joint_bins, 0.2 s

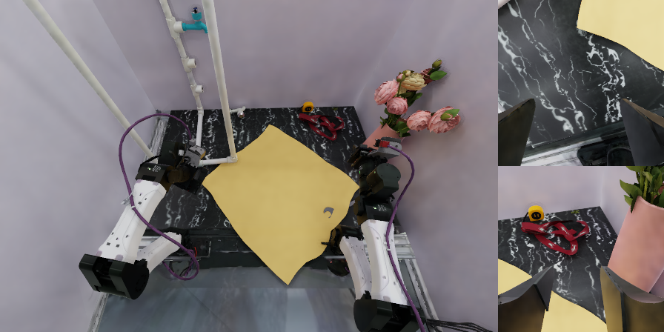R joints -10 33 29 5 5 1, 285 -366 276, 97 -25 3, -25 -97 0, 47. L joints -10 59 56 -58 0 18, 218 278 160, 48 -7 -87, -43 -89 -16, 86. Camera -122 25 852, 51 2 -86, 0 -100 -2

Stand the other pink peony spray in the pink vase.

157 132 133 122 158 130 141 128 128 128 128 128 128 255
